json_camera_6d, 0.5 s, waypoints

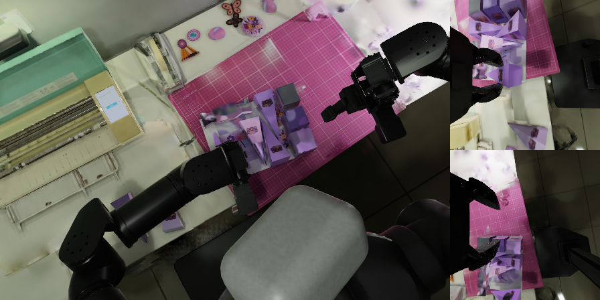R 314 -96 1022, 1 21 98, -93 35 -7, 84. L -1 31 1092, -8 3 100, -94 34 -8, 43. Camera 1140, 0 -21 -98
{"right": {"position": [0.314, -0.096, 1.022], "rotation": [0.357, 0.913, -0.198, -0.934, 0.350, -0.069], "gripper": 0.084}, "left": {"position": [-0.001, 0.031, 1.092], "rotation": [0.343, 0.939, -0.002, -0.936, 0.342, -0.085], "gripper": 0.043}}

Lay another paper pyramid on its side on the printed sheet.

{"right": {"position": [0.314, -0.096, 1.022], "rotation": [0.357, 0.913, -0.198, -0.934, 0.351, -0.069], "gripper": 0.084}, "left": {"position": [0.001, 0.038, 1.121], "rotation": [0.344, 0.939, -0.007, -0.936, 0.343, -0.085], "gripper": 0.039}}
